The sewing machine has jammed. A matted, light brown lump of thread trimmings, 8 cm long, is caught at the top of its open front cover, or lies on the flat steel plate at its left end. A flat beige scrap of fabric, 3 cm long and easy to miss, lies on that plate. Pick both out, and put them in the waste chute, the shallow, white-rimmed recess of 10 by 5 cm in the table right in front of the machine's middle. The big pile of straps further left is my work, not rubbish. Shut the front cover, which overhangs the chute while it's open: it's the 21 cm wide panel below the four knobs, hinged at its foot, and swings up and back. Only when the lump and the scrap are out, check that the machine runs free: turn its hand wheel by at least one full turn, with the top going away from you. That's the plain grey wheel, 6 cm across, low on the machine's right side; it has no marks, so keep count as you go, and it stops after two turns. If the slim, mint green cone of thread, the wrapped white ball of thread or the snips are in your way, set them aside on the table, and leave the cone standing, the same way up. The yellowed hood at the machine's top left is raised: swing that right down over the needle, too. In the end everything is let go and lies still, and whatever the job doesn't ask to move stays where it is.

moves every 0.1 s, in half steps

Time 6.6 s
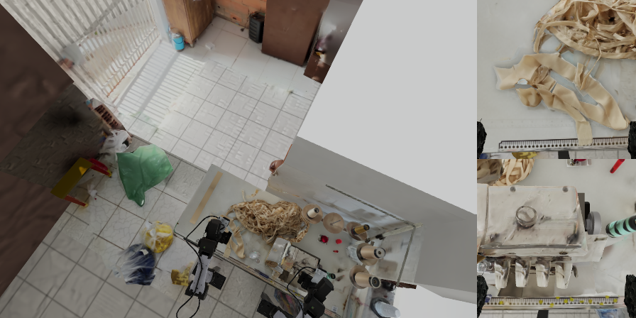C569 R600868226522589540589499454094 L479869288523590538588498453094

R520516485502498499500 L521510493501512497495
R541532472 L542520486503522495495
R553538464506496498500 L555524482504530492500
R555530468513490494500 L565516479509534489495
R552524473518486490500 L568508478512538484495
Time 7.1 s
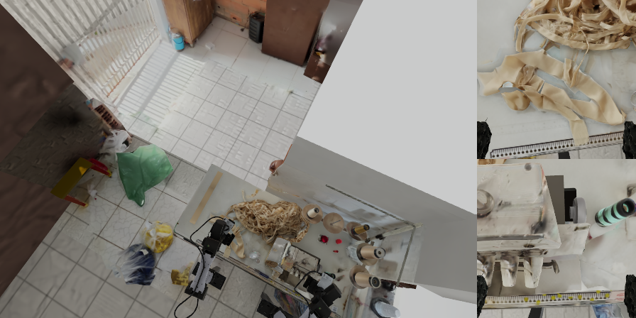C569 R609877219520591537587501451094 L486875285527590533581497442086

R550520478520484489500 L568506478512538484500
R551522481521482487500 L571508479512538484495
R554526485523480486500 L574510480511540482495
R550528486521480487500 L572510481511538482500
R552530492523480486495 L572508481511540482495
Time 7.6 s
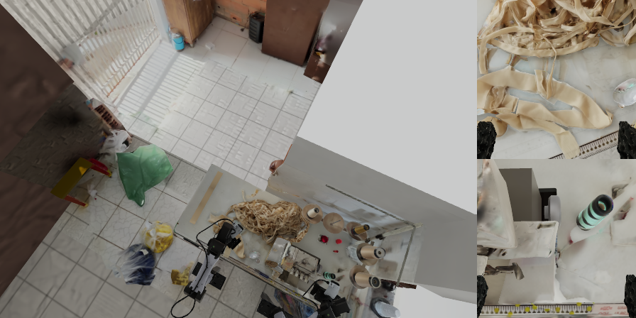C569 R620886211521587545589502454093 L497881281538588528567494426079

R556538497525478486495 L575508478513540481495
R556544499525480488500 L572506477510540480500
R558552502527480487492 L572506477510540480495
R559552506529478484492 L573504478510540480495
R556548509530478484495 L573506478510540480500
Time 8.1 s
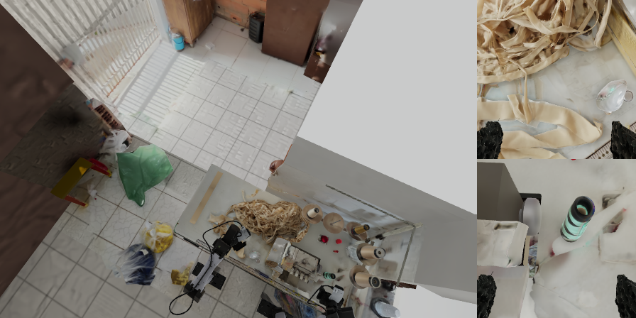C569 R630898207521580556592504460082 L509886277549585521548493413072

R552552512532478483491 L574510476508542480495
R547556516536478482491 L577514477506542481495
R541554516536478482500 L575516478505540484500
R536558520537478479492 L577520477505542484495
R533558523537478479492 L576520475505542482495
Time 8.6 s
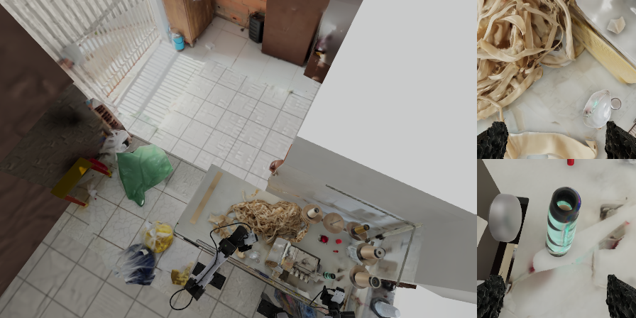C569 R637914208519569570595505470069 L521891273557581511527494404064

R526554523537480479500 L574518476505540482500
R521526519530484482500 L579520472505544482495
R513500515522488484500 L587522470506548481495
R510480511517492486500 L571518473505542482500
R502484508513494494500 L569518473503540482495
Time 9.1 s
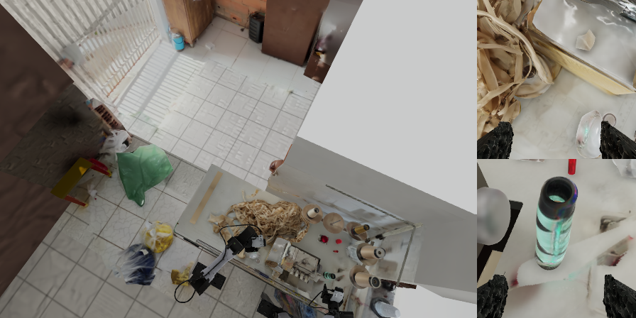C569 R641920210519560577597501476067 L534898269563578499504495400057

R497490505510496497500 L565514475503540482495
R495492504508496499500 L567514472503540482500
R495494504506498500500 L551504477501532485500
R496498501 L546496481503526484495
R496500501 L543490484503524484495
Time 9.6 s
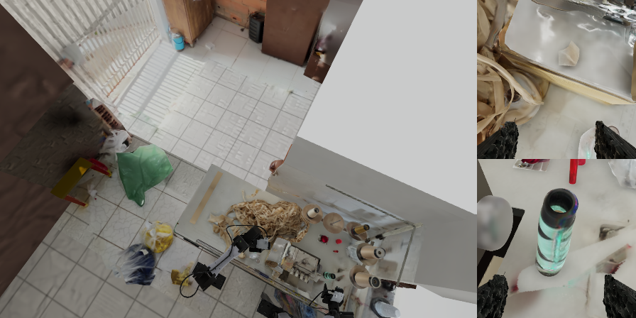C569 R641919210518557580597500478067 L541903266564576489488496401051

L544492481501524485500
L541492485499522485500
L538486488501520485500
L537480490501520485500
L538478488501520485500
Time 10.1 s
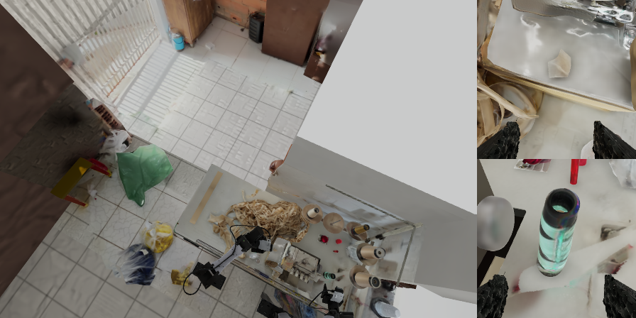C569 R640919210518557580597500478067 L545906264564575484479497402050

L539480490501518485500
L534480489499516485500
L529478491500514487500
L523474493500512487500
L521474493500510487500
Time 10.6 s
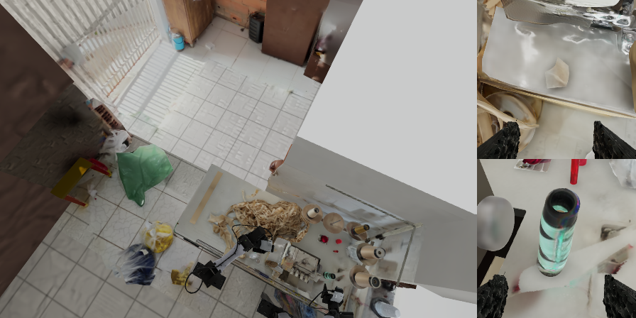C569 R640919210518557580597500478067 L547907264565574482475498403050

L521474493498510488500
L519474494498508488500
L517478494499508490500
L509488495498504494500
L505496496
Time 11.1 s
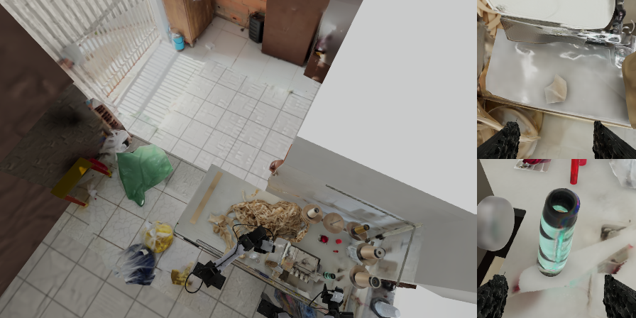C569 R640919210518557580597500478067 L550904263568571479471499404050

hold
hold
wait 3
R507516523502500508500 L520518496499494498500
R512528542504500511500 L537532490499490496500
R514530544502500514500 L535538491499488498500
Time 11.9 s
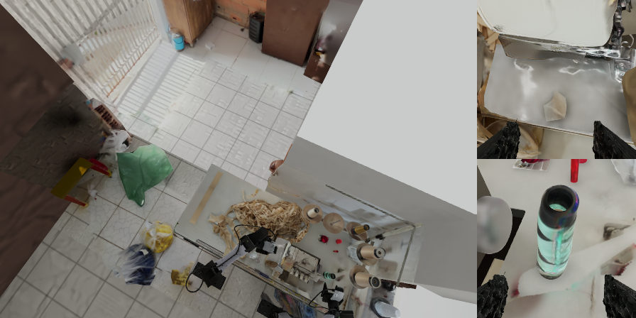C569 R641922213516557581597505477067 L554904261570568478470500405050

R515524548503500510500 L525552494497484503494
R519512540 L520554504497482505494
R522506537 L517554507499482504500
R519504534 L514550506499482504500
R516504524500500500500 L504542507500484506500
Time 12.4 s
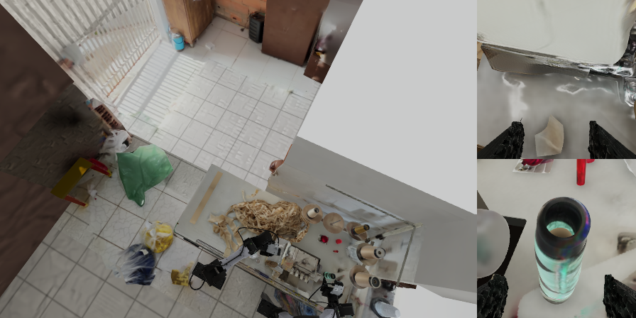C569 R642925219514557581597509477067 L560909259572566480474499404044

R514504523 L499538511502486506500
R514504523 L495538510502488506500
R515500527 L494544508501488508500
R517498528 L494546506501490508500
R519498527 L493546504501490508500
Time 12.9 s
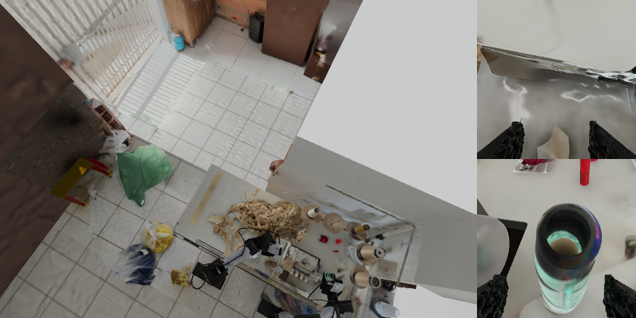C569 R642927222512557581597511477067 L562912259573565481475500403044

R519498525 L489544506501490508500
R519496519 L489538506501490508500
R518494515500500494500 L488534508501490508500
R517492513500500494500 L486530509501490510500
R516494512500500494500 L485532507499492511500
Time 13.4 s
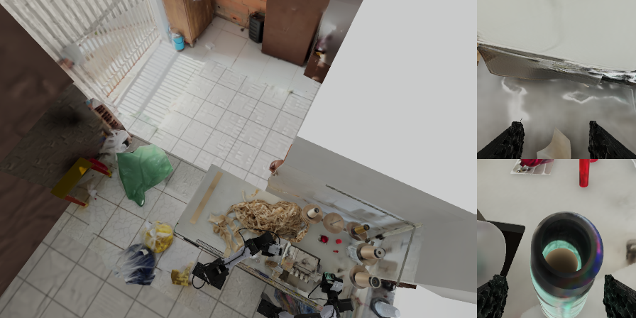C569 R642927223513557581597511477067 L563913259574565482476500403044

R514494512 L485532505499492511500
R513494513 L485530505499492511500
R512494511 L485526505501492508500
R511494507 L489518504500494506500
R509494503 L494508502
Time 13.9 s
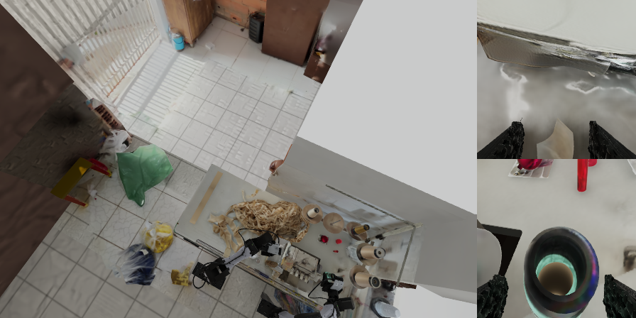C569 R644927225514557581597509477067 L562916260573567484478500402044

R504496501 L494508500
L494508500
L494508500
L493508498
L493508498
L493508498
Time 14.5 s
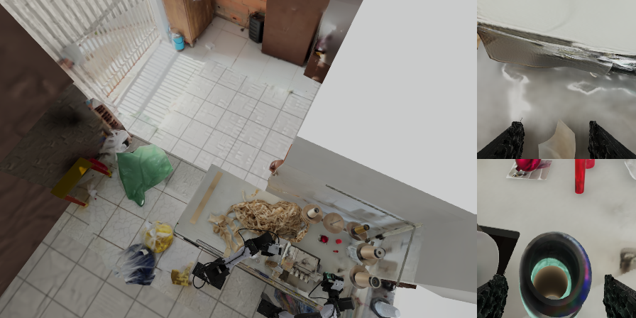C569 R644926225514557581597508477067 L562916260573567484479500402044

L493508498
L493508498
L493506498
R500500500500500500493 L493506498499500504493
R501500502500500500493 L493506498501502504493
R500500500501500502486 L494506496499502503486
R500500500501502502486 L496506495497500503486
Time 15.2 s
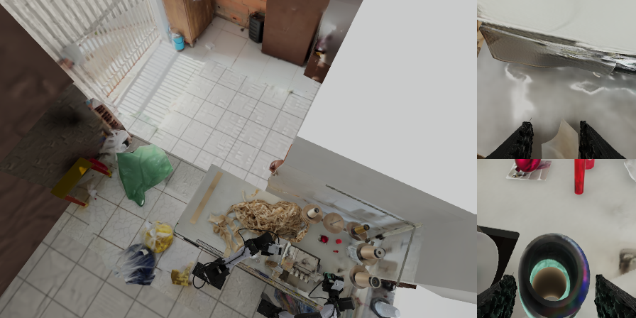C569 R644926225514557581597508477052 L562916260573567486480501402029

R500502500501500502486 L494506496499502503486
R498502501500500500486 L494504496499502503486
R498502501501500502486 L489488493499502503486
R498500501501500502486 L484470490497502503487
R497492499501500502487 L471456488497502503488
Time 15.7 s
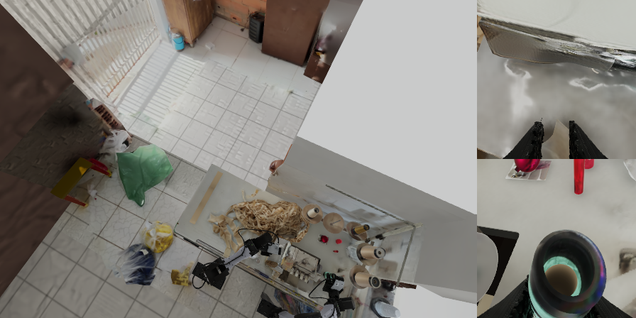C569 R644926225514557581597509477028 L560916260571569485480500402019

R497486499500500500492 L467446488498502501493
R497482497500500500493 L472436490501502496493
R497480497500500500493 L482432497505502488493
R497480497500500500493 L497432505507502483490
R496474493 L508438510509504482490
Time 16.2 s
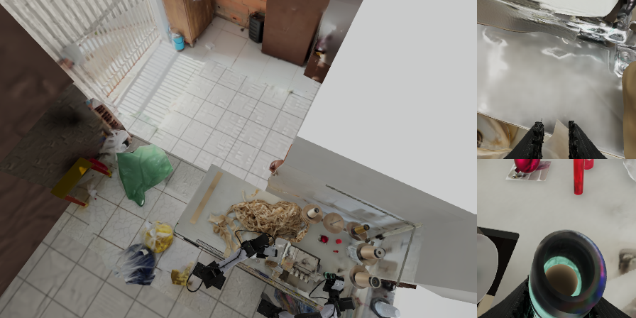C569 R644926225514557581597509477028 L553913256566573483481494402019

R494470489 L516444512508504480490
R494466487 L519446513508504480490
R495460485 L521444514510504478490
R494454483 L523444513510504478490
R496452482502498493490 L523444513510504478490
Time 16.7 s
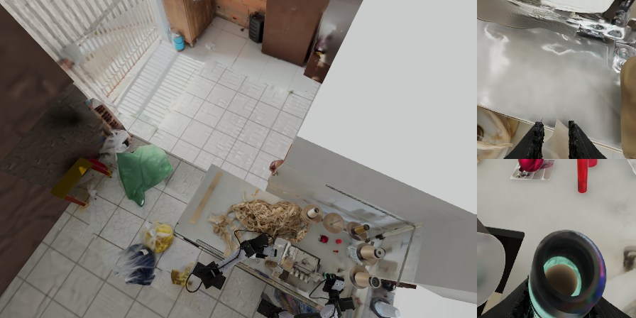C569 R643925224512558580597512477028 L552912256566573483481494402019

R498456482502498493490 L524450509508504480490
R498462486502498493504 L523460507507504483490
R496466489502498493500 L521468506504504486490
R494468489502500493490 L516478503503502491490
R497466490504500492490 L509488501
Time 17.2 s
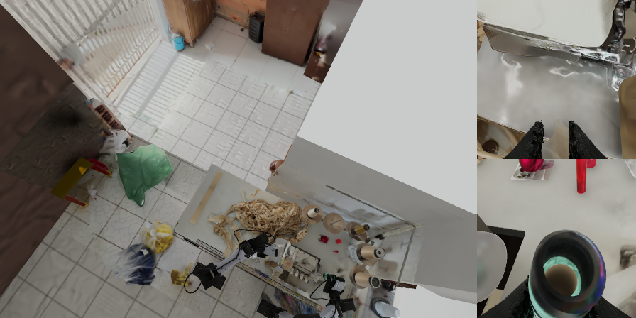C569 R643923223512558580597511477028 L555907258571569484479499402019

R497466490504500492490 L503496501
R497474490503500495504
R494488496
R494498500503498501490
R496500501
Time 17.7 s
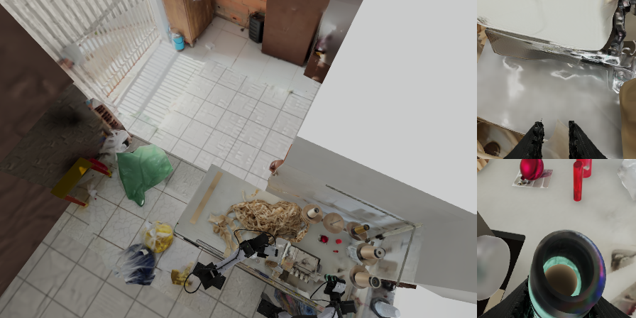C569 R643920222514557581597508477027 L555907258572568484479499402019

R496500501503498501504
hold
R500502500501500502490
hold
R502502499498502501504
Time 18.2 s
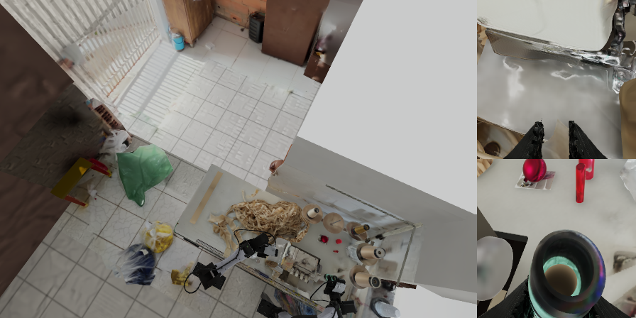C569 R643919222514557581597509478027 L555907258572568485479499402019

R489502478 L489494472499494496490
R478502459500500500490 L478488446498488492490
R465502444 L466488427497482490490
R453506440501498502504 L468504416495478491490
R444508443 L475518424496472493490
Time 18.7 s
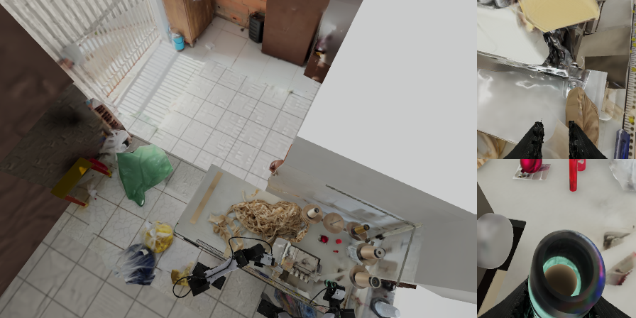C569 R641918213517556581597507475027 L550900244578561486482501402019

R442508445499494504490 L482528432494468496490
R438510451499494503490 L493534439496466493490
R433512456499494503504 L503536444497464490490
R431514461501494504500 L509540449499464490490
R431512461501494504490 L525548460498464488490
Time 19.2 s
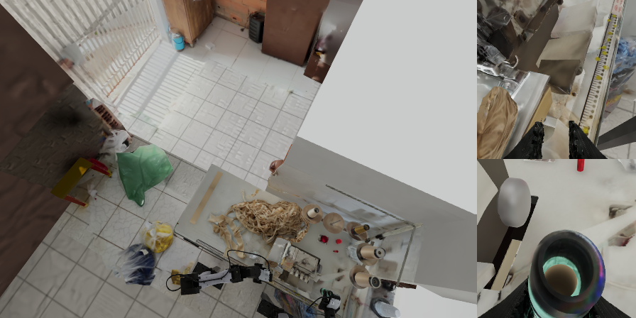C569 R633919201518557580597505475027 L549904224582556491489499401019

R431514461501494504490 L539552473499464485490
R428512465501494504504 L550558480501464485490
R429514470501494504500 L555570482501466485490
R431516474502492506490 L555568482503466482490
R433518475502492506490 L555564487502468480490
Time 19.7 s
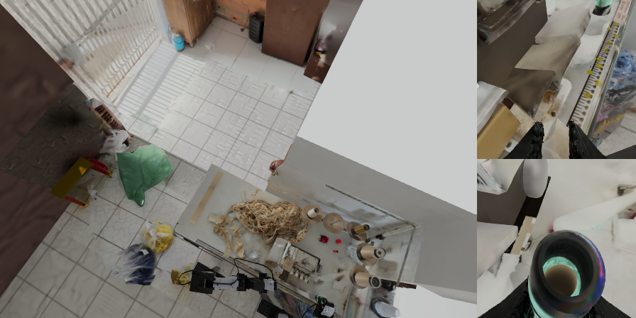C569 R625920192519557580597502475027 L559915213586551499498500400019

R444522484502494508504 L556560490502470480490
R454524494502494508500 L557558494502472480490
R461524502503494510490 L550548499501474483490
R470524505503496510490 L559536506501478483490
R473526507504498511504 L569526513499482484490
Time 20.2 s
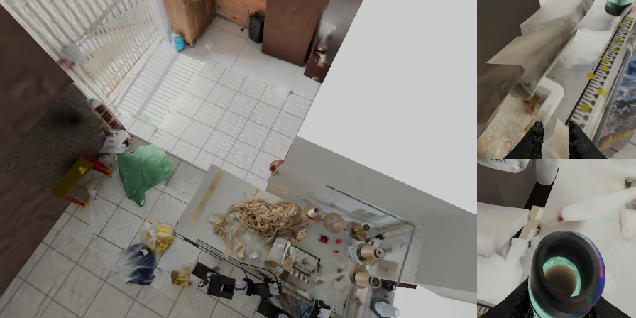C569 R621922190519557580597499477027 L569927209588547505505501400019

R475528508504498513500 L568518528500482487490
R479528507504498511490 L558516538501482491490
R483526506504498511490 L541496554501472496490
R483526506504500511504 L532482561503460497490
R485524505504500511500 L528472579504446499490
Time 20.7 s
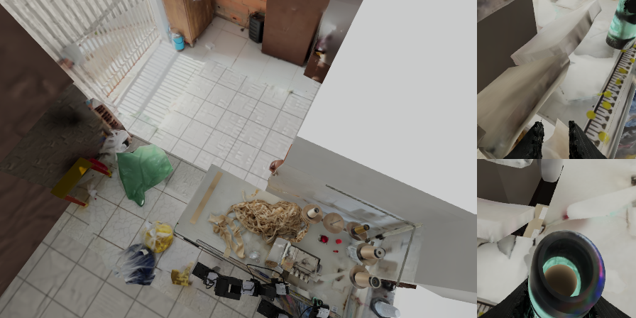C569 R620923190518557580598500478027 L580925209590542508510498400019

R485522505504502513490 L521474592504436501490
R485522505504502513514 L514484601506432504490
R485520505504502513510 L506498603506434506490
R489516504504500511520 L479532570506448511490
R494508502502500506512 L453566536506460513490
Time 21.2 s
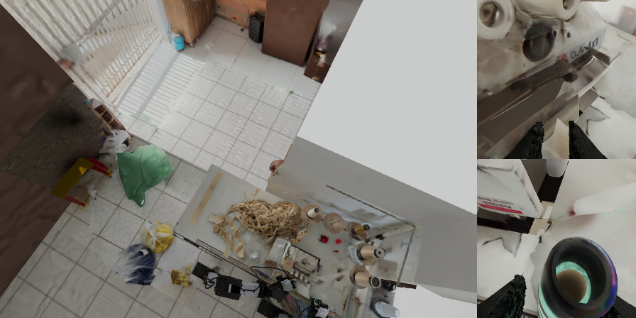C569 R618926190516556581597505478046 L586915219587537531535495407019

R496504501501500502523 L440600515505470528490
R498500501500500500517 L438618510503474541490
R498500501500500500509 L445610513503478541490
L453608524504478545490
L464594524503480543490
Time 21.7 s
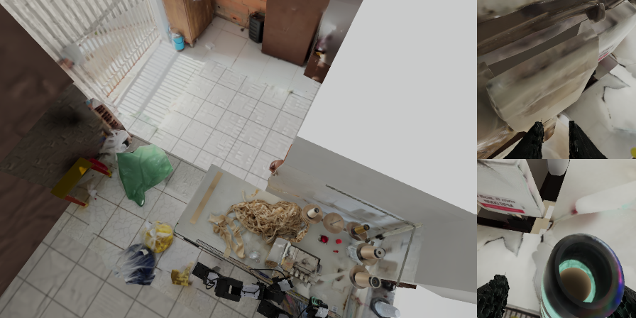C569 R618926191515556581597506478066 L581924218579550536543499410019

L470586524503482541490
L468578523505484534490
L466578519505486530490
L468578519508488525490
L472574517507490521490
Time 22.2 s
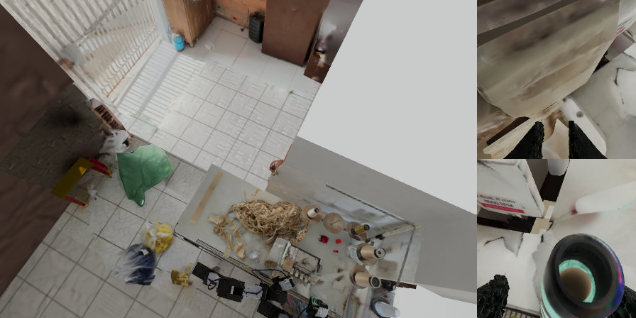C569 R618926191515556581597506478066 L580930218572559538546502411019

L475570519508490518490
L476566518507490517490
L478566518507490517490
L478560518507490515490
L480550517506490513490
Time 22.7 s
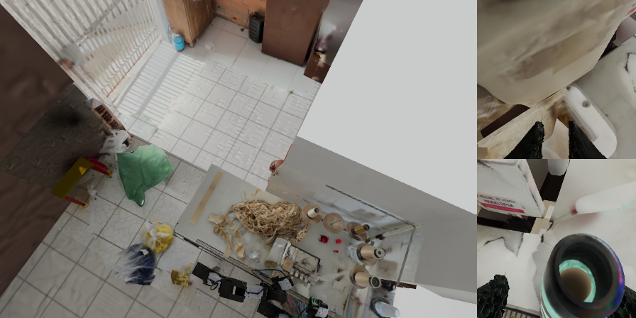C569 R618926191515556581597506478066 L579934218570561538546503411019

L480544517508492510490
L480542517508492510490
L480542517508492510490
L480542517508492510490
L482536516508492510490
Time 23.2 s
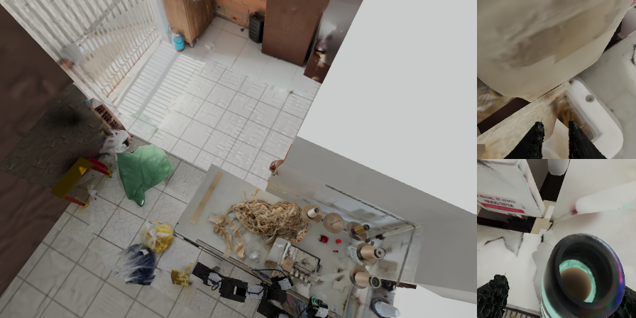C569 R618926191515556581597506478066 L578937219568562539547505412019

L484524516506492506490
L487512513506494504490
L490506509503496503490
L491508505
L490508503
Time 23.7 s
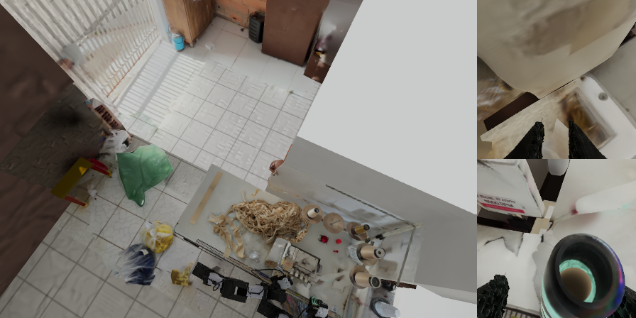C569 R618926191515556581597506478066 L578938220566562543549507413019

L492510502
L492510501
L494508500
L496506499
L498504501
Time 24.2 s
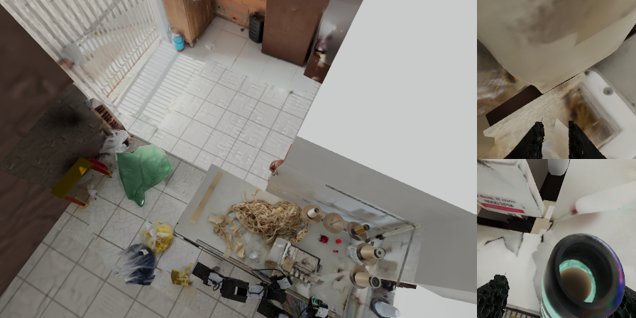C569 R618926191515556581597506478066 L577939220565562543549508413019

hold
hold
R503478497501500502510 L500502500500500500518
R504458494501500502510 L500502500500500500518
R506432494501500502511 L500500500500502500513
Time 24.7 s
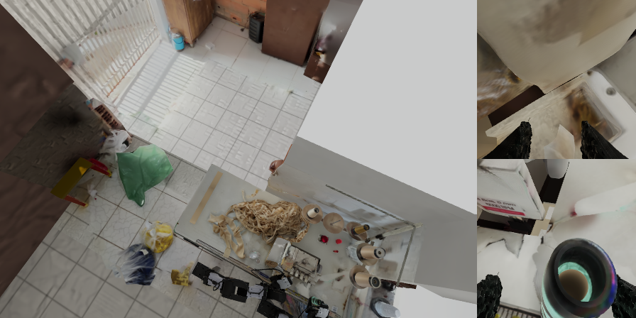C569 R619924190516556581597505477076 L577939221565562544550508414035

R509414495501500502506 L501500496501504502500
R502404499 L487474485
R496400501502498506500 L473446475
R495428510502502520500 L456424474496500501510
R495460518502506531500 L445402474494496500510
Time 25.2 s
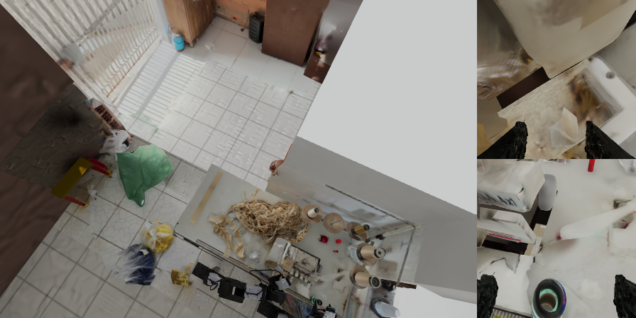C569 R622908189518556581597503476080 L572936219563565543549510413042

R495486525500510540500 L451396480492492496505
R498496526498510540500 L448400494491488497515
R505498523496512541500 L440408503489484499515
R511500520494512540500 L435406506487482500508
R511504513493508532500 L453422503491486497500
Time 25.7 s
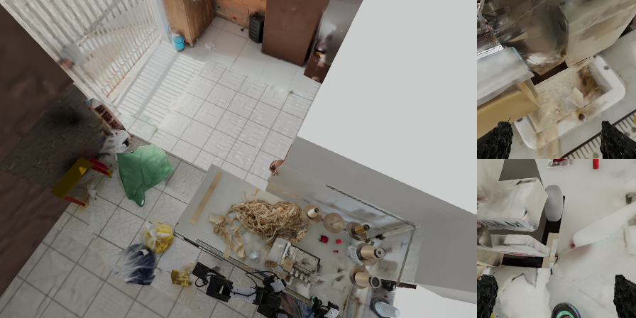C569 R622905194513558581593522470080 L562922218559568543554505416059

R513508515494510533500 L454422515491478499512
R516512516494512540500 L454420527493468498512
R516512518493510538500 L461416529495468497506
R519512521493512542500 L462404538496460493509
R521514525492514547500 L458402547496454493509
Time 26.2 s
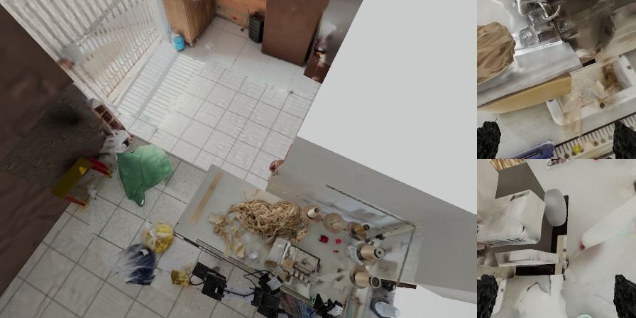C569 R624905198507559580584540463080 L555914221549573549567504426077

R523514531491518551500 L461414555498448494512
R523516531490520554500 L463426562498444494508
R523518531491520556500 L467440561501442496510
R525518532490522554500 L473456559502442499507
R523520532489522556500 L476472542503458503500
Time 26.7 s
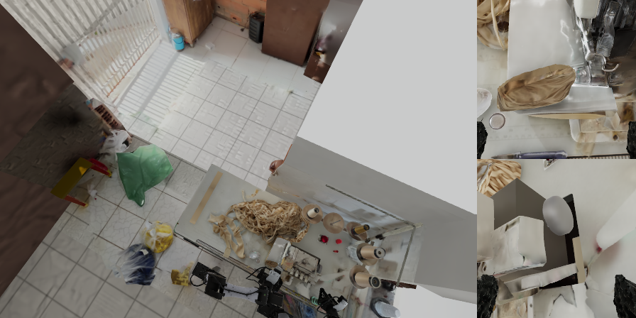C569 R627906205497561579563562454080 L552905230533573559588500452093

R520520536488522554500 L478478528505474503500
R522522535490522554500 L480474517506486500500
R520524536490524554500 L489472512506492498500
R521526537490524554500 L495470510506496498500
R524524541491524551500 L499470509506498498500
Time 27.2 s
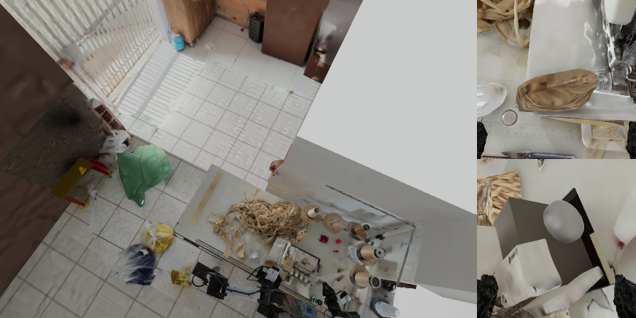C569 R629909211489561578533577445080 L550905232527574562591501459093

R524526543493524549500 L500474506
R524526543493524549500 L499482504
R525530544495522548500 L497490503
R525532544496522547500 L498494501
R518536543498518545500 L500496500
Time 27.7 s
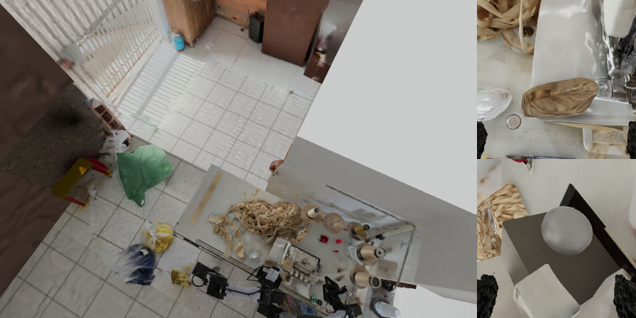C569 R630913218481559579500580440080 L549903233526572564591503459093

R512536538499514542500
R511532534501510535500 L502496499
R512522525501506523500 L502496499
R511520520501502516500
R508520518501500515500
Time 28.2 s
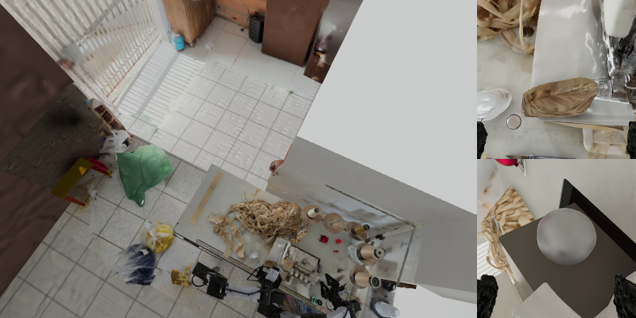C569 R631917221476555580481578441080 L549903233526572564591503459093

R506526519502498518500 L502496499
R502530518502498520500
R497530518501498523500
R495524516500498521500
R494516514499496517500
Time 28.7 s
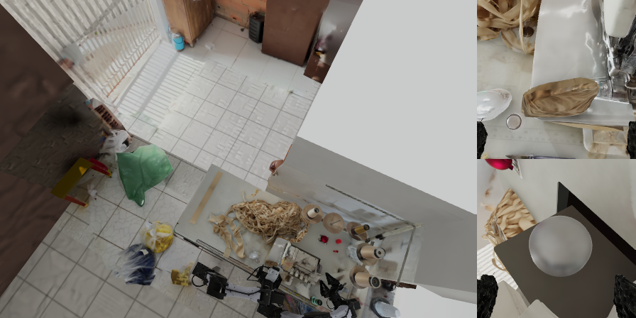C569 R631920222473551582474578443080 L549903233526572564591503459093

R496512514500496513500
R495510512499496511500
R495512510499496509500
R495512510497496509500
R494512508499496509500
